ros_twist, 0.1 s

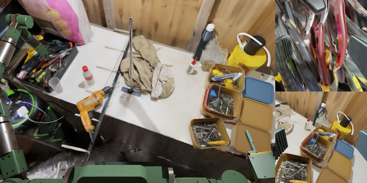R 181 -478 418, 94 -3 -35, 9 -94 32, 86. L 709 479 134, 8 -6 -99, -65 -76 0, 69. Camera 36 -49 1034, 43 -2 -90, 0 -100 2

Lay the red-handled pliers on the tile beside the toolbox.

right_twist: {linear: {x: 0.000, y: 0.000, z: 0.000}, angular: {x: 0.00, y: 0.00, z: 0.00}}
right_gripper: {position: 0.086}
left_twist: {linear: {x: -0.004, y: -0.004, z: -0.016}, angular: {x: 0.00, y: 0.00, z: 0.00}}
left_gripper: {position: 0.031}
